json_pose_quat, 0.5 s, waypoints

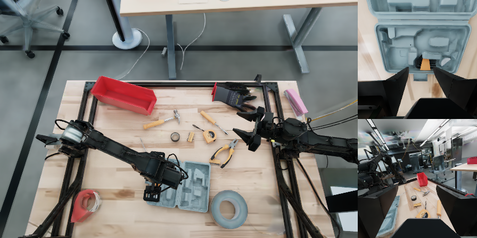R 65 -228 209, 32 95 5, 92 -30 -25, 80. L -126 94 59, 2 2 -100, -100 8 -2, 57. Camera -309 -19 1014, 43 2 -90, 1 -100 -2
{"right": {"position": [0.065, -0.228, 0.209], "rotation": [0.492, -0.605, -0.329, -0.532], "gripper": 0.080}, "left": {"position": [-0.126, 0.094, 0.059], "rotation": [0.014, -0.678, 0.735, -0.001], "gripper": 0.057}}

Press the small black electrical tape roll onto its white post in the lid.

{"left": {"position": [0.045, 0.024, 0.064], "rotation": [0.003, -0.794, 0.607, -0.005]}}
